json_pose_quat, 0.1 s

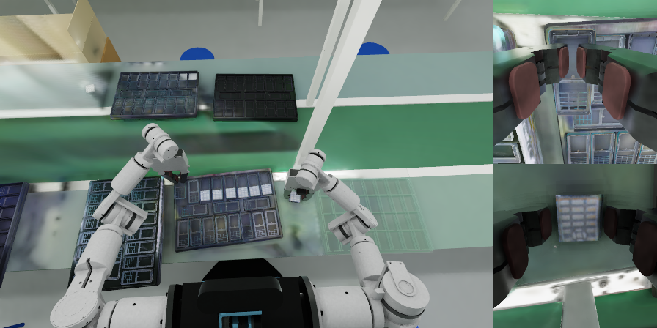R 490 -294 16, 1 0 -100, 21 98 0, 74. L 587 297 66, 1 0 -100, 0 -100 0, 31. Camera 48 -6 1288, 45 -3 -89, -5 -100 1
{"right": {"position": [0.490, -0.294, 0.016], "rotation": [0.004, 0.107, 0.994, 0.000], "gripper": 0.074}, "left": {"position": [0.587, 0.297, 0.066], "rotation": [0.001, 1.000, -0.001, 0.003], "gripper": 0.031}}

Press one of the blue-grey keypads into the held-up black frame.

{"right": {"position": [0.489, -0.294, 0.013], "rotation": [0.001, 0.105, 0.994, 0.003]}, "left": {"position": [0.587, 0.298, 0.065], "rotation": [0.002, 1.000, -0.001, 0.004], "gripper": 0.062}}
